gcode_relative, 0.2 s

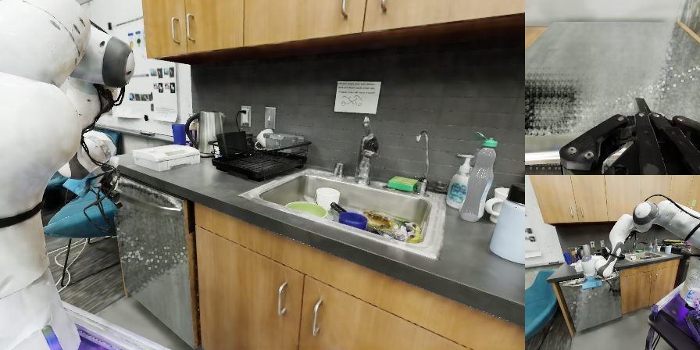R 446 -552 -117, -8 -36 -93, 96 -28 2, 0. Camera -411 143 306, 32 -90 -28, -94 -34 3

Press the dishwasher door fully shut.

G91 G1 X-2.2 Y-8.2 Z1.3 A-0.1 B0.0 C-0.2 S0.0
